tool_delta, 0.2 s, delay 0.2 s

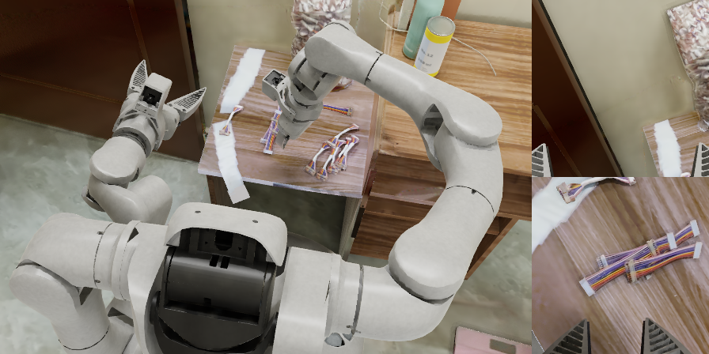R 57 1088 775, -9 96 25, 66 -13 74, 44. L -186 860 753, 16 37 92, 91 30 -28, 119. Camera 1174, 0 85 52, 100 0 0

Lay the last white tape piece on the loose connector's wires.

R501413496500507527509
